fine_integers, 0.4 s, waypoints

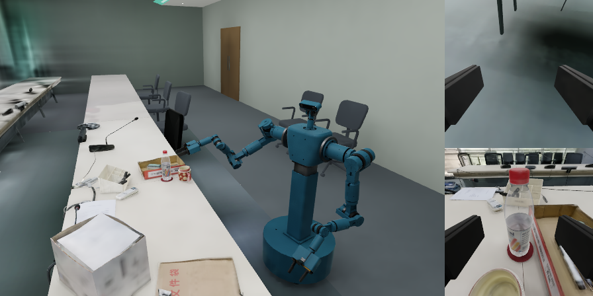R 726 -587 201, 92 -25 -30, -26 -96 -1, 70. L 538 422 -259, 75 1 -66, 3 -100 2, 72. Base. Camera 1618 1243 975, -54 -77 -34, -82 58 0
72555,-58683,20073,23970,-3309,17579,7024,53839,42215,-25935,28512,551,12986,7200,0,0,0

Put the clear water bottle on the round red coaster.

done
